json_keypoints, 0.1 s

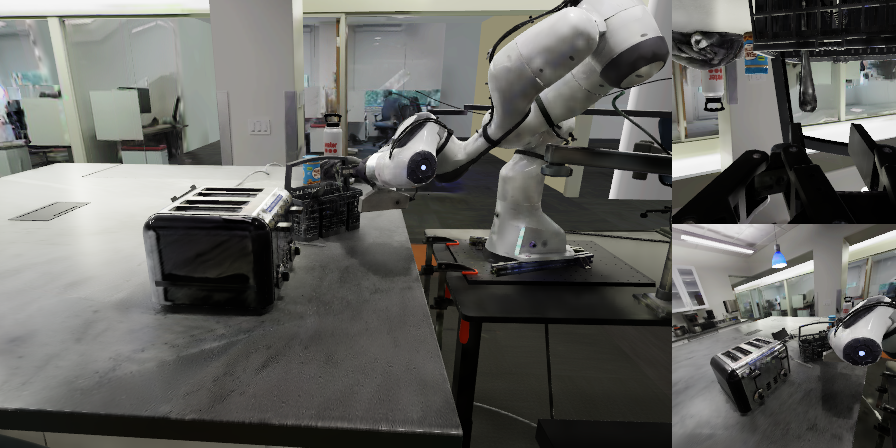R 445 -59 183, 42 -89 -20, 91 42 3, 36. Camera 454 1130 415, 3 -95 -31, -100 -3 0
{"arm": {"points": [395.1, 47.2, 207.6, 419.6, -70.9, 182.1, 470.6, -47.3, 183.9]}}

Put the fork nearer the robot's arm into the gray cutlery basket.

{"arm": {"points": [372.4, 72.0, 227.5, 393.7, -45.8, 198.2, 445.0, -23.2, 198.3]}}
